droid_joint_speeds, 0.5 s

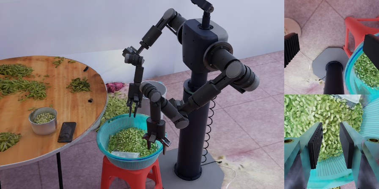R joints -45 94 41 -92 29 104 -19, 447 16 -37, 25 23 -94, 95 -23 20, 22. L joints -130 -105 89 -104 22 146 -33, 453 418 30, -5 2 -100, 66 -75 -5, 75. Camera 919 1472 1157, -29 -77 -56, -94 35 0

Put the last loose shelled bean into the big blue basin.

done
